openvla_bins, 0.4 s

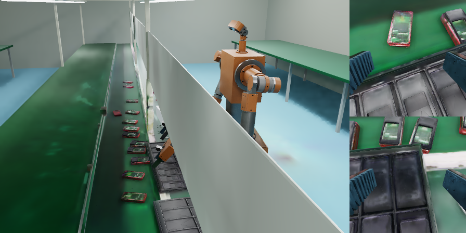R -81 119 2009, -61 76 22, -8 -34 94, 87. L -101 243 1669, -64 69 34, 13 -33 93, 87. Camera 879, 0 -94 -34

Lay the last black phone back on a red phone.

141 123 133 127 125 133 255 128 128 128 128 128 128 255
